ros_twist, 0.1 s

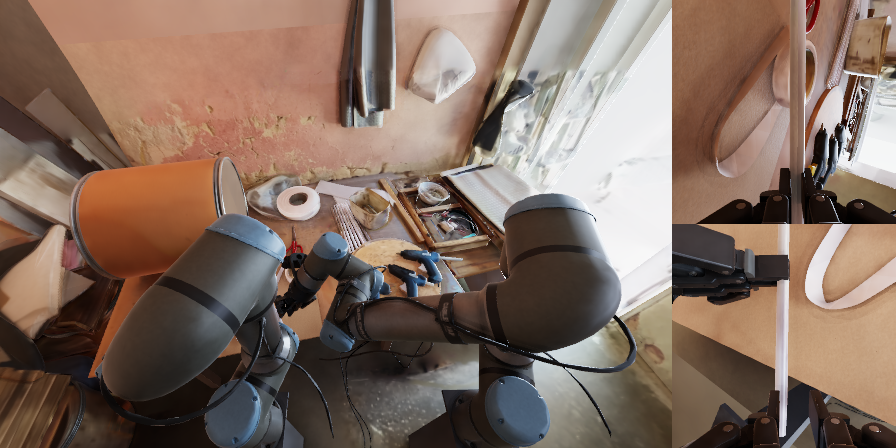R 261 235 144, -13 48 -87, 39 -78 -49, 25. L 341 321 105, 43 -78 -46, 37 -31 88, 10. Camera -104 74 911, 69 0 -72, -1 -100 -1

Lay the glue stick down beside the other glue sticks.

right_twist: {linear: {x: 0.009, y: -0.030, z: 0.051}, angular: {x: 0.00, y: 0.00, z: 0.00}}
right_gripper: {position: 0.025}
left_twist: {linear: {x: -0.021, y: 0.042, z: 0.036}, angular: {x: 0.00, y: 0.00, z: 0.00}}
left_gripper: {position: 0.000}
